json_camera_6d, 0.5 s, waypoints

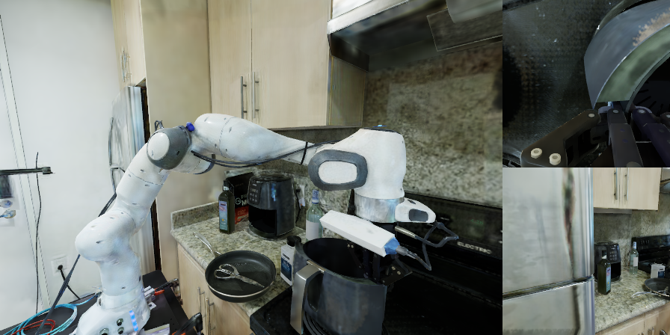R 272 265 453, 5 99 15, -41 -11 91, 6. Camera 549, -1 -99 -15
{"arm": {"position": [0.272, 0.265, 0.453], "rotation": [-0.912, 0.107, -0.396, -0.407, -0.113, 0.906], "gripper": 0.006}}

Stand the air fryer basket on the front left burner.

{"arm": {"position": [0.287, 0.298, 0.460], "rotation": [-0.915, 0.123, -0.384, -0.399, -0.140, 0.906], "gripper": 0.000}}
